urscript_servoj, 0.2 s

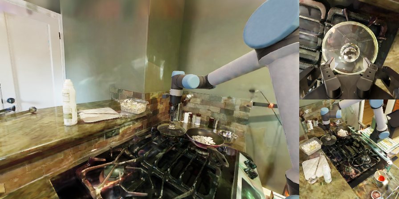R joints -213 -68 91 -114 -90 -48, 594 -223 154, 0 0 -100, 26 -97 0, 66. Camera 258 483 414, 60 -78 -19, -78 -62 7
servoj([-3.7145, -1.1840, 1.5964, -1.9856, -1.5686, -0.8328])
rq_move(58)

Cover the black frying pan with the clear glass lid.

servoj([-3.7128, -1.1646, 1.6012, -2.0101, -1.5686, -0.8312])
rq_move(76)
